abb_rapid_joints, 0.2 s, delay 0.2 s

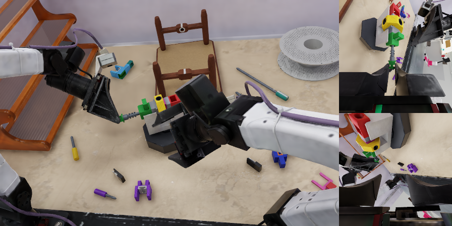R joints 50 60 36 -20 0 100, 174 -40 140, 45 54 -71, -58 -42 -69, 77. L joints -11 96 62 -44 61 26, 255 108 126, -9 -88 -47, -66 -30 69, 18. Camera -250 -196 701, 65 21 -73, 14 -98 -16
T_ROB_R: MoveAbsJ [50.2,60.1,35.6,-19.8,-0.2,100.0], vmax, fine, tool0;
T_ROB_R: g_MoveTo 76.8;
T_ROB_L: MoveAbsJ [-11.5,96.1,62.2,-44.0,61.1,25.6], vmax, fine, tool0;
T_ROB_L: g_MoveTo 17.5;

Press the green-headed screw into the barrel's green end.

T_ROB_R: g_MoveTo 76.4;
T_ROB_L: MoveAbsJ [-12.3,96.3,62.5,-42.3,60.6,23.8], vmax, fine, tool0;
T_ROB_L: g_MoveTo 4.1;
